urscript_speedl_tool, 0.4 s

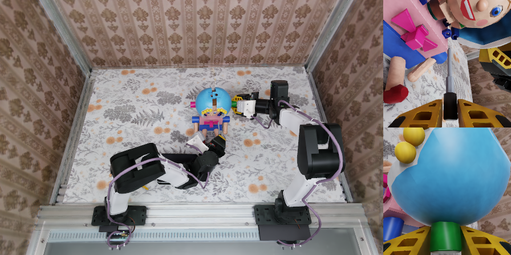R 152 797 558, -87 34 36, 1 -72 70, 24. L 87 850 428, 41 22 89, 45 -89 1, 11. Camera 958, -2 87 49, 100 3 0

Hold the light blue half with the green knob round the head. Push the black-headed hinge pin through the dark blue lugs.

speedl(in_tool([0.006, -0.004, 0.017, 0.00, 0.00, 0.00]), a=5) # right
rq_move(255) # right
speedl(in_tool([0.008, -0.006, 0.030, 0.00, -0.01, 0.00]), a=5) # left
rq_move(255) # left
